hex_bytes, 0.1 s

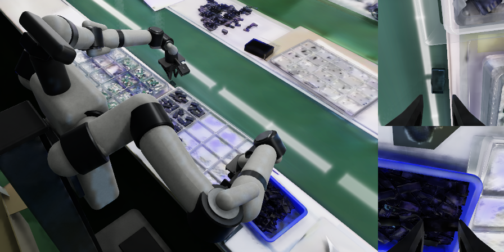R 163 881 556, 1 100 1, -73 0 69, 31. L -76 943 1170, 0 100 0, -81 -1 -58, 27. Camera 981, 0 74 68, 100 0 0

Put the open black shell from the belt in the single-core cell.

800800800800800800BF67FD7FB81B800800800B0A
